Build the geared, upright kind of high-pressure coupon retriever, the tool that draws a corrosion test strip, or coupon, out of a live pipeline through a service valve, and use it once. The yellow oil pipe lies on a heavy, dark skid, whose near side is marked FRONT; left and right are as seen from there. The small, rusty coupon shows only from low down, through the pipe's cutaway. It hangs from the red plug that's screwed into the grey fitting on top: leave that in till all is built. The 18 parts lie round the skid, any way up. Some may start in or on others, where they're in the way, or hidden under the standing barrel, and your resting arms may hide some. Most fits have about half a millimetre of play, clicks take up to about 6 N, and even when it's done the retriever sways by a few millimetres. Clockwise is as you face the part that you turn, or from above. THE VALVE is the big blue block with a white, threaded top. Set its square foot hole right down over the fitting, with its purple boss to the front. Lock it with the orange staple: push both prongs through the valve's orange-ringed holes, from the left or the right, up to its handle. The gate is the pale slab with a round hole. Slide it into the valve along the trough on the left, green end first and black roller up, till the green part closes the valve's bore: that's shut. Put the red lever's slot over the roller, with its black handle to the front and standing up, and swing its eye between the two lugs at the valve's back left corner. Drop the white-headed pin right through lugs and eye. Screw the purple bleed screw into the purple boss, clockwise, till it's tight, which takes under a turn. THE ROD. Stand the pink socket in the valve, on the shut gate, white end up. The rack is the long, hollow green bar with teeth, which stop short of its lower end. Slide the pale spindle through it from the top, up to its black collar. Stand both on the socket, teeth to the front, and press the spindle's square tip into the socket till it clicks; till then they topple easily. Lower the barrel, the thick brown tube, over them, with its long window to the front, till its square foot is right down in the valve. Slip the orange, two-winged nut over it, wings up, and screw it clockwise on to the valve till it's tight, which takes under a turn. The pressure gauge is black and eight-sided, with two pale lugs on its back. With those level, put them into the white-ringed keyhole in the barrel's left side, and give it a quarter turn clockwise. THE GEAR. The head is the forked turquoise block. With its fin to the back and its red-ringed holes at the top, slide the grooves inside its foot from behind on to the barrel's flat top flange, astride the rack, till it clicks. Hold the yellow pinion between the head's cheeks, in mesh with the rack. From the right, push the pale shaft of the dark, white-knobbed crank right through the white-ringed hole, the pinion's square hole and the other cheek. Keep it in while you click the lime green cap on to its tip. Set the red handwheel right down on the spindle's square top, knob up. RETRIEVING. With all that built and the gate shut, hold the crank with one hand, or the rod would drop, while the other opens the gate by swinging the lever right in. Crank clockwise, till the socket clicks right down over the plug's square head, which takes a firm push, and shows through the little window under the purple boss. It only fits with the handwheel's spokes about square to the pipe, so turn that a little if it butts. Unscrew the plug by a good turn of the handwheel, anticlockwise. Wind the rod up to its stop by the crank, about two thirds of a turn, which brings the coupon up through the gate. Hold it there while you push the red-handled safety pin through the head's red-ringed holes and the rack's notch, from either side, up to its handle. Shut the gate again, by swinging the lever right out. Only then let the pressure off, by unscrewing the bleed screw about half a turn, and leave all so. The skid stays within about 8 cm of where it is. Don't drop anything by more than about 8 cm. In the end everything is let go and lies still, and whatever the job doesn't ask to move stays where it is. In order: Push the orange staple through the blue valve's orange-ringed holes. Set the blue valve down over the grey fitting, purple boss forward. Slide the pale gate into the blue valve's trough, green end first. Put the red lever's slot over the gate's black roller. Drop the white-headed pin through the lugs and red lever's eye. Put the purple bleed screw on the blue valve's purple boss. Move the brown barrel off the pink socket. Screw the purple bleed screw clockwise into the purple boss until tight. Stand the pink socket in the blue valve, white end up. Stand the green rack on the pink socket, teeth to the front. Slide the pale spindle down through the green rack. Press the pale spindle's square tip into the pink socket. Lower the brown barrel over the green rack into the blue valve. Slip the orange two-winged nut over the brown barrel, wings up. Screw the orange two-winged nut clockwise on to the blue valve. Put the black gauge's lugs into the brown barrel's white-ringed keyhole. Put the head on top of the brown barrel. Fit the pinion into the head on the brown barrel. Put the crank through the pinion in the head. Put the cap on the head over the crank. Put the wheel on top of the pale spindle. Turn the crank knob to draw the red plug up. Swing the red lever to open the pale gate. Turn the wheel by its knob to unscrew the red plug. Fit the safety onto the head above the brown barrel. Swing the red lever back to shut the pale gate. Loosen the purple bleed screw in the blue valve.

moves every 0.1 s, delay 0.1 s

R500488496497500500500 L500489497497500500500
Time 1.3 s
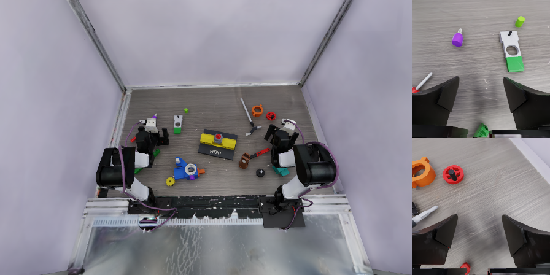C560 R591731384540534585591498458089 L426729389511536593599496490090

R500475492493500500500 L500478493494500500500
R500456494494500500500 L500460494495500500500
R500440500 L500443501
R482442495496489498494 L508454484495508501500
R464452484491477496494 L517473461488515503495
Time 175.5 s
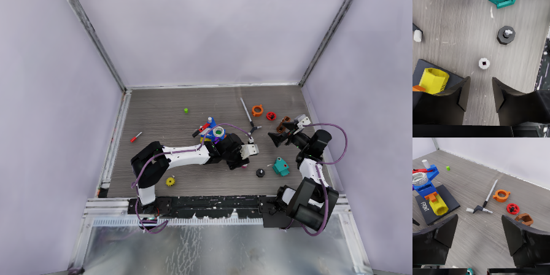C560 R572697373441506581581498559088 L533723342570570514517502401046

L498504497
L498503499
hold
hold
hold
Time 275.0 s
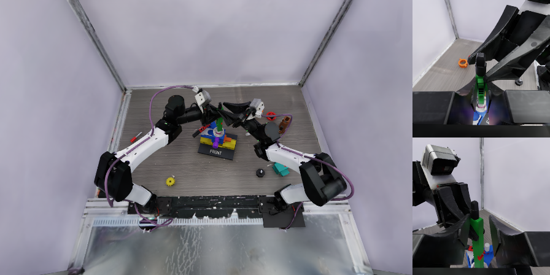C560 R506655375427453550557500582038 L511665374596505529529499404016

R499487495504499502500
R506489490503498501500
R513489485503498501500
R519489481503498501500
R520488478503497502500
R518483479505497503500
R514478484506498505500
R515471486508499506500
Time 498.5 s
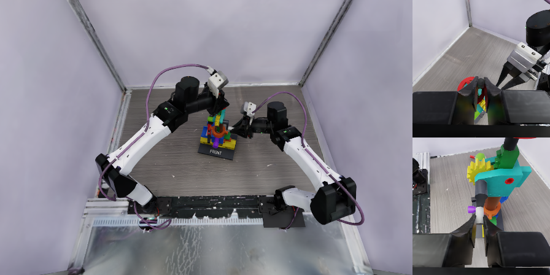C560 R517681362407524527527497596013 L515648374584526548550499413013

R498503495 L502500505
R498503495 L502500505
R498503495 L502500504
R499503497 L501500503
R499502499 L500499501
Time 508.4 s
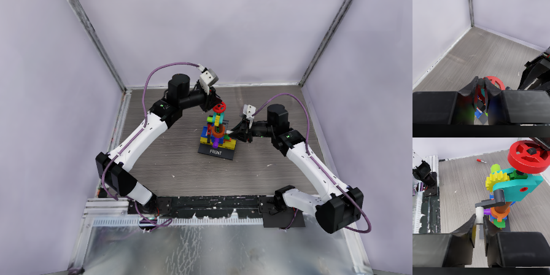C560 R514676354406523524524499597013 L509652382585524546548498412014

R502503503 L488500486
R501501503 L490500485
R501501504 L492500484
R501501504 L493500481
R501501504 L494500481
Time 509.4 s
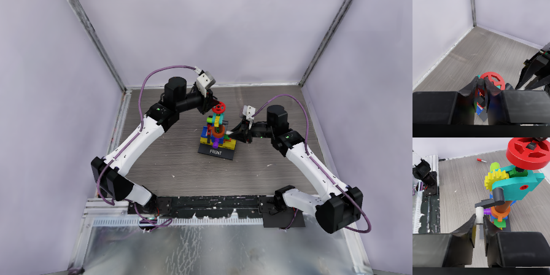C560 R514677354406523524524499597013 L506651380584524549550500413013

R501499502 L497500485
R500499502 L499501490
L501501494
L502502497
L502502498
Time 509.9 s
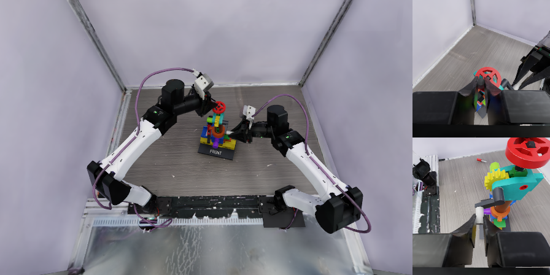C560 R515677354406523524524499597013 L504651377584524549550500414013

L502502498
L502502499
L501502499
L501501499
L501502499
L501501499
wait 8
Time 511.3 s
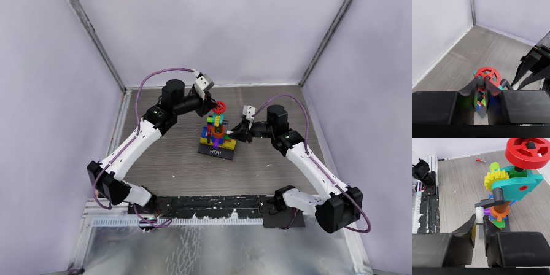C560 R515677354406523524525498597014 L504651376584524549550500414013

R501500501 L502501495
L503501491
R500501501 L506500488499499500490
L507500488
R500502501 L510500490
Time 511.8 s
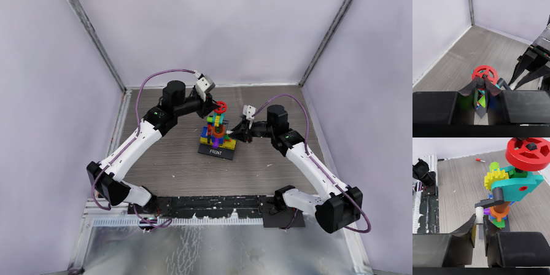C560 R515677354406523525525498597014 L506651374584524548549500413013

R500502501 L512499493
R500502501 L513499499
R500503501 L514499502
R500502501 L516499506500498499490
R500502501 L518499509
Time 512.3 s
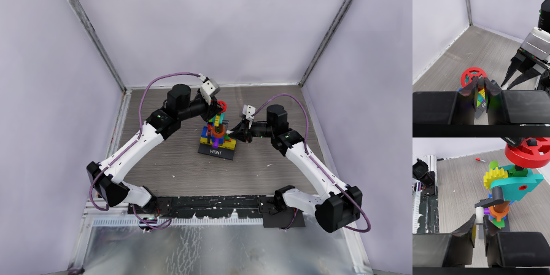C560 R515677355406524525525499597013 L510651370584525548549501413013

R501502501 L517498513
R500503501 L515498515
R500503500 L511498513
R499504499 L509498514
R500504499 L506498515
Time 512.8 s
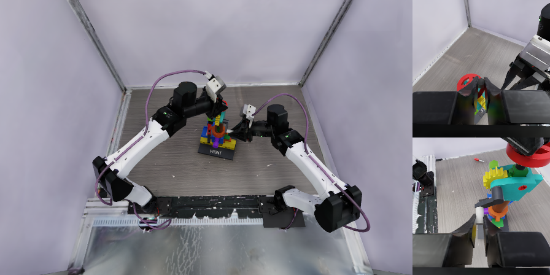C560 R515677356406523526526498597013 L514650372585524547549500413013

R500503499 L506498516
R500504499 L504498517
R499503499 L502498517
R499503499 L501498518
R499502498 L500498517
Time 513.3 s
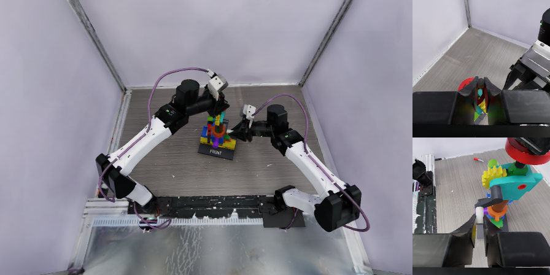C560 R515678356406524526526498596013 L516650374585525547549499413013

R499501497 L500498515
R499501497 L499498514
R499501497 L499498513
R499501497 L499498513
R499501497 L499498513
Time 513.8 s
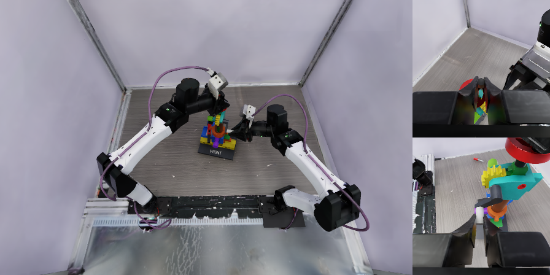C560 R515678356406523526526497597013 L516650375585525546548499412013

R499501497 L499498512
R499501498 L499499509
L499499506
L499499504
L499499504
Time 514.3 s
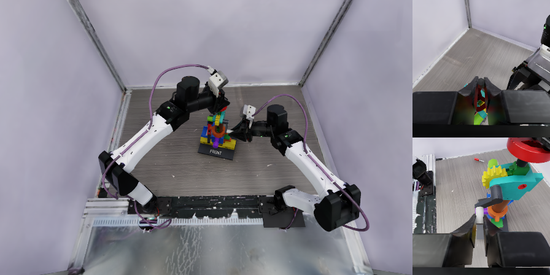C560 R515678356406523525525498597013 L516650377585525546548499412013

L499499503
L499499503
L499499502
hold
hold
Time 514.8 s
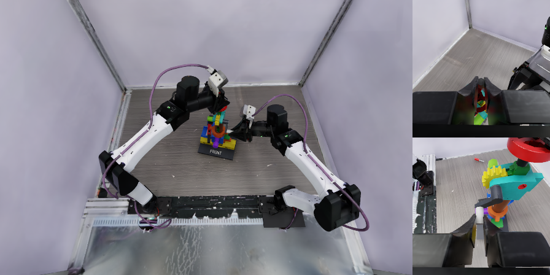C560 R515678356406523525525498597013 L516650378585524547549499413014

hold
hold
L497499504
R501501500 L494499507500501501490
R501501501 L491499508
R501502501 L488499507
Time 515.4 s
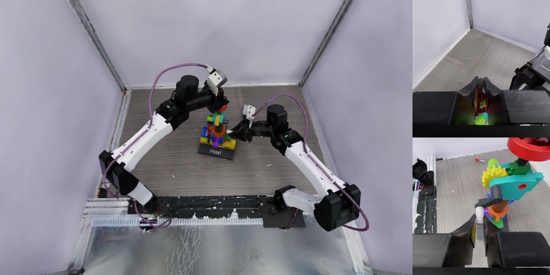C560 R515678356406523525525498597013 L515650379585524548549499413014

R500502501 L487499501
R500502501 L484499500
R501502502 L482499497
R501502502 L480498494501500502490
R501502503 L480498489
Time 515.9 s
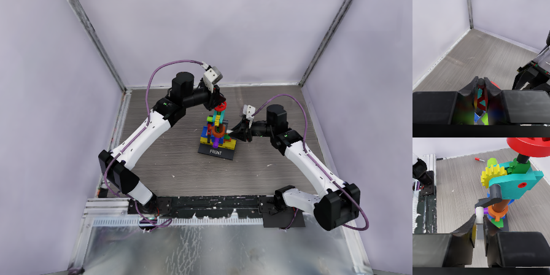C560 R515679356406523524525498597013 L512650382586524546548497412014

R501502504 L480498486
R502502505 L483498481
R502502506 L486498478
R503501507 L491498476
R502500507 L494498475
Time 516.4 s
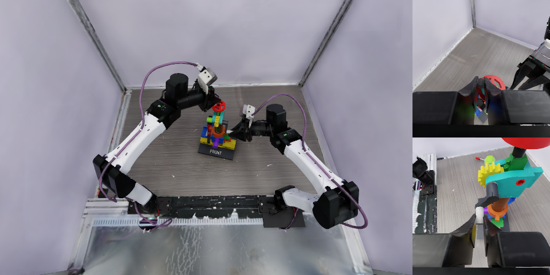C560 R515680357406524523524500597013 L507649380584524548550499413013

R502500507 L499497474
R502499507 L503496473500501501490
R502499507 L508496473
R502499508 L511496473
R501498507 L513495475499504499490
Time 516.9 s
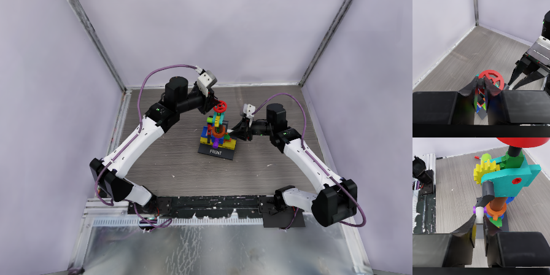C560 R516681358406523523524501597013 L506649378581525552554501416013

R501498507503501499490 L517495475499505498490
R501498507503502499490 L516495475498507498490
R501497508503502499490 L519494476498508498490
R501497508503502499490 L521494476498509497490
R501497508503502499490 L523494476498510497490
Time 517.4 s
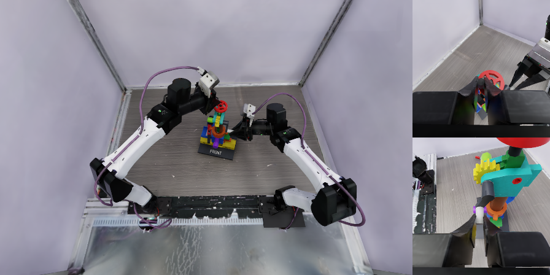C560 R516681358405523522523501597013 L507649378579525556558503418013

R501497508503502499490 L525493478497510497490
R501497509504502499490 L526493479497511497490
R502497510504503499490 L527493480497511497490
R501496509503503499490 L523493477497511497490
R501496507503502499490 L520494475497511497490
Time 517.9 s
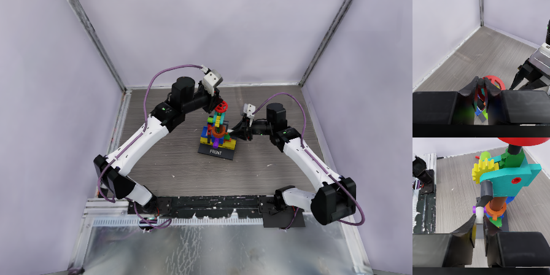C560 R516682359405523522523501597013 L509649380578525557558504419013

R501496506503502499490 L516494475497510497490
R501495506503502499490 L515495475497510497490
R501495505 L514495475497510497490
R501495505 L514495475497510497490
R501495504 L513496476496509498490
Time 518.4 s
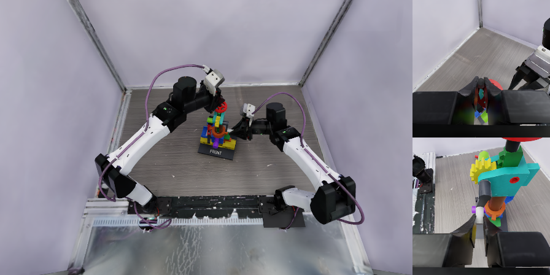C560 R516682359405524522523500597013 L512648379579524556557504418013

R501495504 L508497481496508498490
R501496504 L504497485497506499490
R500497500 L496496497
R499497499 L495496500
R499497499 L495496502
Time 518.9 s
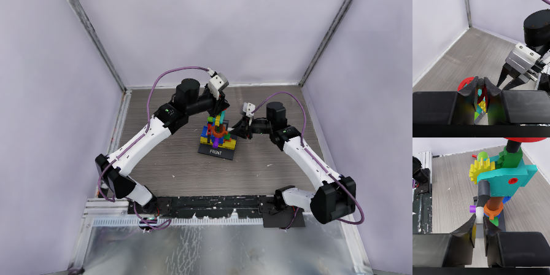C560 R516682361406525525525499597013 L516649373584525548549500413013

R499497499 L496496503
R499497499 L497496503
R499497499 L498496503
R499497499 L499496502
R499498499 L499496502
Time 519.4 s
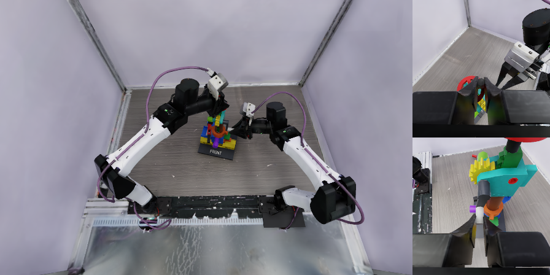C560 R516682361406525525525498597013 L515648373584526547549499413013

R499498500 L499496502
R500498500 L499496502
R500498500 L499496502
L500497502
L500497502
L500497501
L500497501
L500497501
L499498502
L499498502
L499499502
L500499502
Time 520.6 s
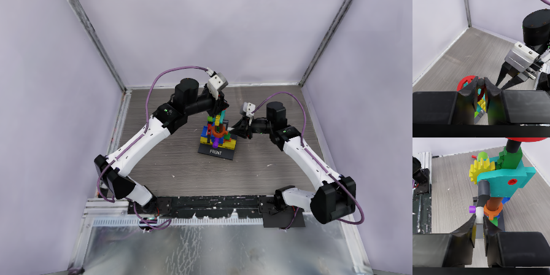C560 R516681361406524525525498597013 L515648373584526547549499413013

hold
hold
hold
hold
hold
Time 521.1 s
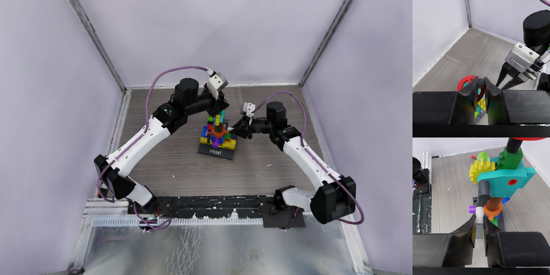C560 R516681361406524525525498597013 L515648373584525548549500413013

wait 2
L500501500500500500515
L500501500500500500515
L500501500500500500515
L500503499
L500505499
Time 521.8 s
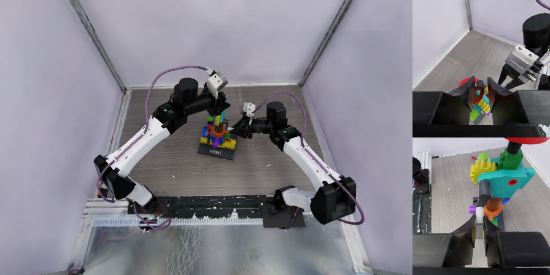C560 R516681361406524525525497597013 L515646373584523548550500413027

L500506500
L499506500
L487503492498500502509
L475502483497501502508
L471501480497501503506
L464500479497501502500
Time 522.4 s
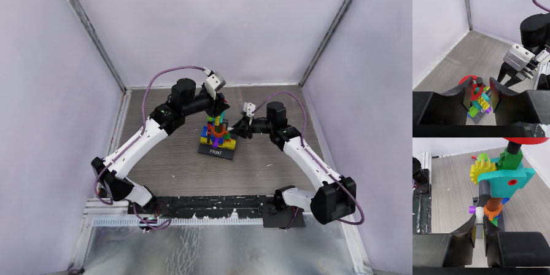C560 R516681361406524525525497597013 L512644371585522548550500413036

L463501480497501502500
L470511485496501504500
R501501504 L477525488498499502500
R502501508 L485536491500497499500
R503499512 L486551492501495498500
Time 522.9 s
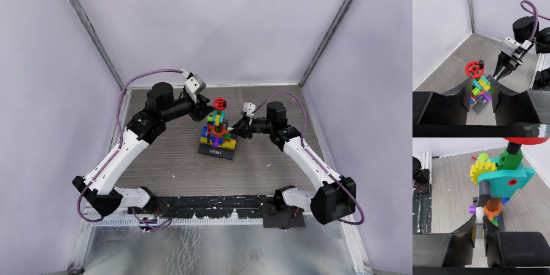C560 R516681361406524525525497597013 L499640364584519550551501414036

R504498517 L486547494503493495500
R504497516 L490528499504494494500
R503496514 L490524499505493493500
R503496510 L489525499505492492500
R502496509 L490530498503493494500
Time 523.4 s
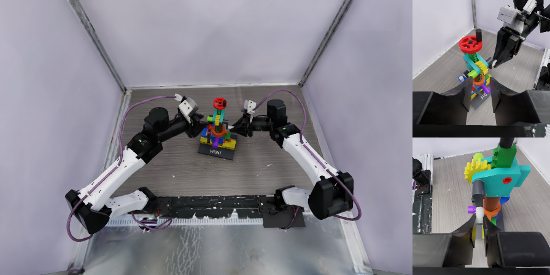C560 R517681363406523523524500597013 L493655359583514555555502417036

R502496509 L488535497503492494500
R502497509 L489532496504492494500
R502497508 L489535496503492494500
R502497508502502499490 L488537495502492494500
R502497505 L488532496502493494500
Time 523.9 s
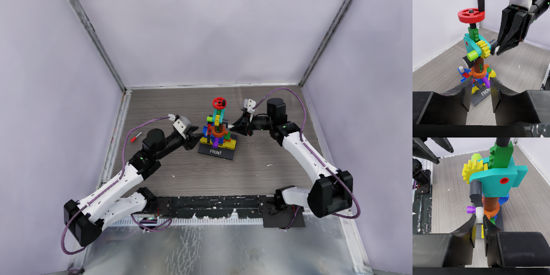C560 R517681364406524523524500597013 L487669355579507561561502421036

R501499502 L489532496502493495500
L493523498501495496500
R499501498 L495519499500496497500
R499501498 L496517500500496498500
R499501498 L496523499498497499500
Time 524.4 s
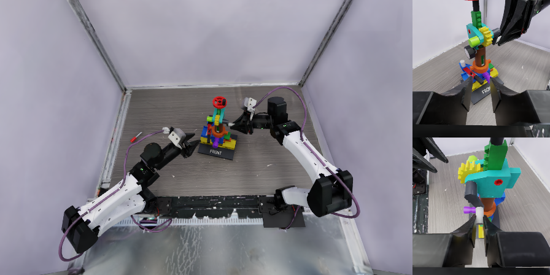C560 R518680366406524525525498597013 L483675352576499565565501424036

R499501498 L497525498497497500500
R499501498 L498522499497498500500
R499501498 L498519499498498500500
R500501498 L498519500498498501500
R500501498 L497520499497498501500
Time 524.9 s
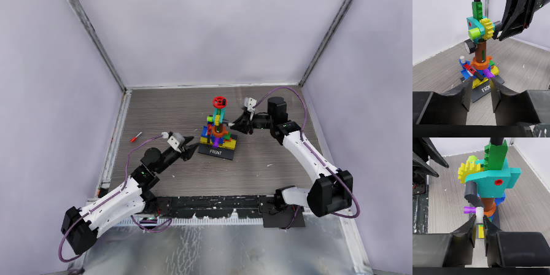C560 R518680366406524525525498597013 L482680351575498566566501425036

L498519499497498501500
R500501498 L499517500497498501500
L500515500497498501500
L500513501497498501500
L499513502497499502500
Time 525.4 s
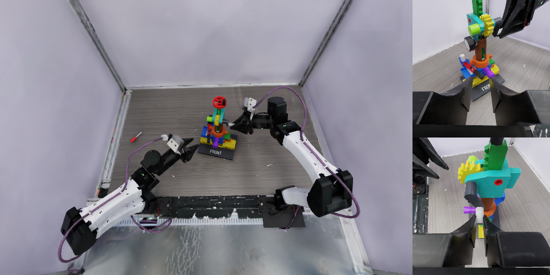C560 R518680366406524525525498597013 L482681350574497567567501426036

L499514502497499502500
L499514502497499502500
L500513501497499502500
L501510501497499501500
L500506502
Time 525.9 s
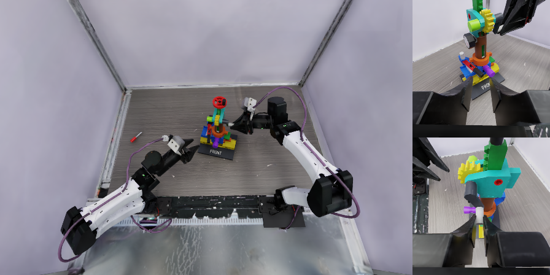C560 R518680366406524525525498597013 L482684350574498567567500426036

L500503501
hold
hold
hold
hold
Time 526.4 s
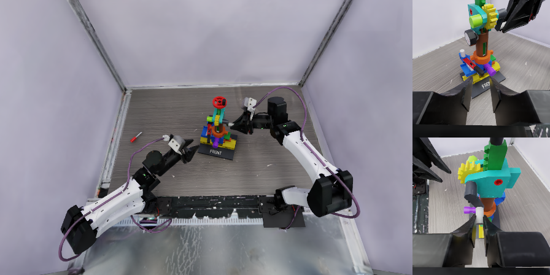C560 R518680366406524525525498597013 L481685351573500568568499427036

hold
R501498504
R503495509
R504489512
R504484516
R504477516
R504471517503500500490
R503466514506500501490
R503459513508500502490
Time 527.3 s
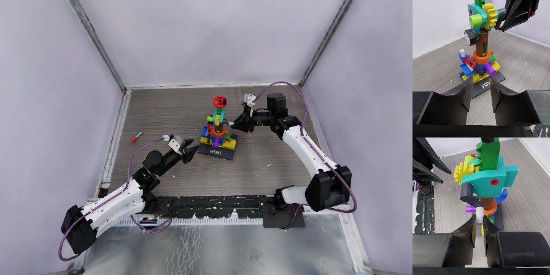C560 R518680366407528522525507596013 L482685351573500568568499427036

R502453510511500503490
R501447507513500503490
R499442503516500504490
R497437500518499505490
R496436498519498507490
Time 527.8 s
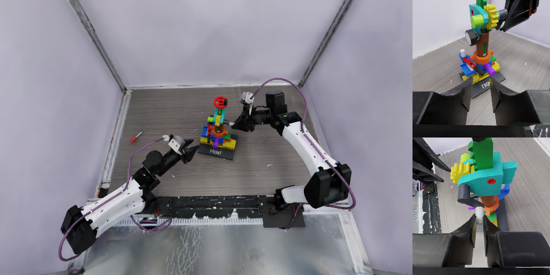C560 R519680366409534522528514595013 L482685351573500568568499427036

R495435496520497508490
R495434494520496509490
R495433491520496509490
R495432490520496510490
R495432490520496510490
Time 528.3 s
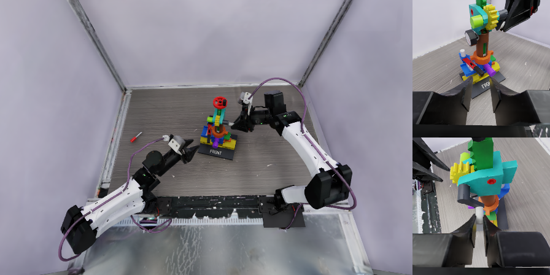C560 R519680365410537523530512595013 L482685351573500568568499427036

R495432491519495511490
R495432491519495512490
R495432492519494512490
R495432492519494512490
R495432492519494512490
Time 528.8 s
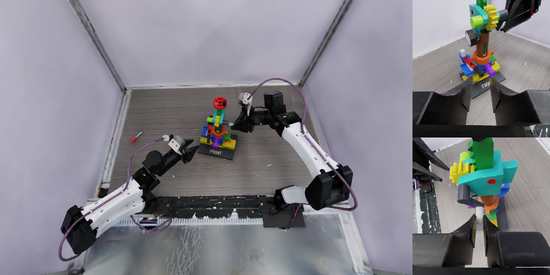C560 R519680365411538524531512594013 L482685351573500568568499427036

R495432492519494512490
R495432492519494512490
R495432492519494512490
R495432492519494512490
R495432492519494512490
R495432492519494512490
R495432492519494512490
R500500500500500500490
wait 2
R500497500
R500497499
R499496500503499502490
R498496500505498503490
R498496500506498504490
R498496499507498505490
R497496499507497505490
R497496499507497505490
R496496499506496506490
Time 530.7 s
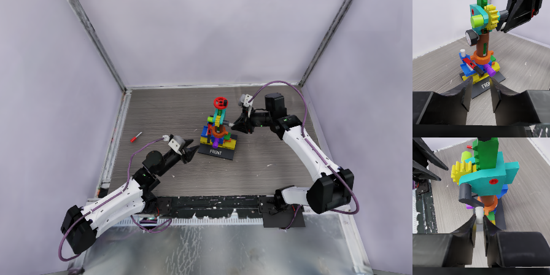C560 R519680365410536526531508595013 L482685351573500568568499427036

R496496499506495506490
R495497499506495506490
R495497498506495506490
R495497498507495506490
R496497497507495506490
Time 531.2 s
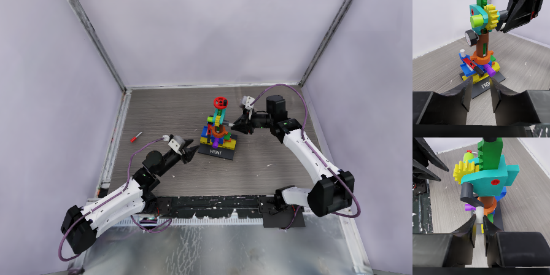C560 R518680365409531527529503596013 L482685351573500568568499427036

R496498497506495506490
R496499496505495505490
R496498499503495504490
R497497501502495504490
R497496503502496503490
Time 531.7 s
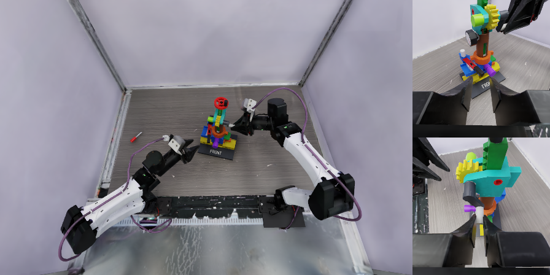C560 R518681365408526528528499596013 L482685351573500568568499427036

R497496504502496503490
R497495505502496503490
R497495507502496503490
R497493508502496503490
R497492510502496502490
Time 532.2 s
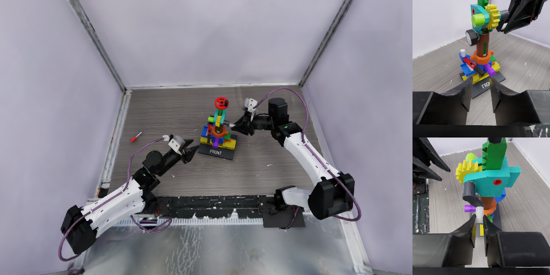C560 R519680365407525527528499596013 L482685351573500568568499427036

R497492510503497502490
R497492509503497502490
R498493506503497502490
R497493506503497501490
R497493506503497501490
